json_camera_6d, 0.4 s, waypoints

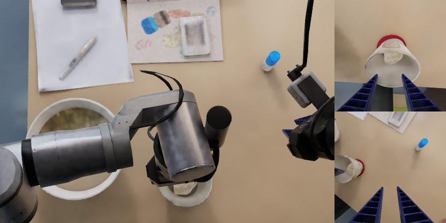R 226 27 826, -33 -8 94, 78 -58 23, 29. L 29 137 911, 2 33 94, 99 -15 3, 50. Camera 1031, 0 -17 -99
{"right": {"position": [0.226, 0.027, 0.826], "rotation": [-0.527, -0.812, -0.252, 0.784, -0.579, 0.225], "gripper": 0.029}, "left": {"position": [0.029, 0.137, 0.911], "rotation": [-0.155, -0.930, 0.334, 0.988, -0.154, 0.029], "gripper": 0.050}}

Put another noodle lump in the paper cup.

{"right": {"position": [0.226, 0.027, 0.826], "rotation": [-0.528, -0.811, -0.251, 0.783, -0.579, 0.225], "gripper": 0.030}, "left": {"position": [-0.026, 0.119, 0.877], "rotation": [-0.152, -0.932, 0.329, 0.988, -0.153, 0.024], "gripper": 0.050}}
